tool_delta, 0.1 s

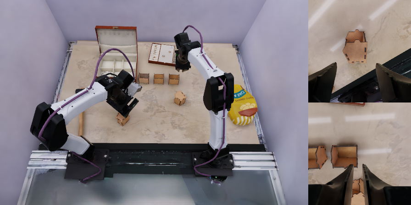R 163 847 657, 5 89 45, 100 -3 -6, 16. L -144 850 402, 16 97 16, 76 -2 -65, 69. Camera 960, 2 88 47, 100 -2 0

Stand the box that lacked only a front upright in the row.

R501497496502501500501 L496499497501499500501
